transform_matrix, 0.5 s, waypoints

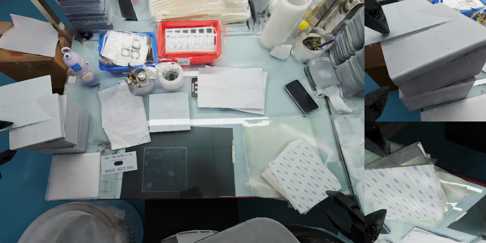R 133 -455 104, 61 21 -76, 71 27 65, 92. L 398 624 171, 63 -18 -76, -73 21 -65, 92. Camera 211 26 849, 29 1 -96, -4 -100 -2
right matrix: -0.342 0.711 0.614 0.133 0.940 0.268 0.213 -0.455 -0.013 0.650 -0.760 0.104; gripper: 0.092
left matrix: -0.278 -0.729 0.626 0.398 -0.961 0.213 -0.178 0.624 -0.003 -0.651 -0.759 0.171; gripper: 0.092

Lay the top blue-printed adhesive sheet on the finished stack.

right matrix: -0.361 0.713 0.601 0.126 0.933 0.274 0.234 -0.451 0.002 0.645 -0.764 0.100
left matrix: -0.278 -0.728 0.626 0.398 -0.961 0.213 -0.179 0.624 -0.003 -0.651 -0.759 0.171
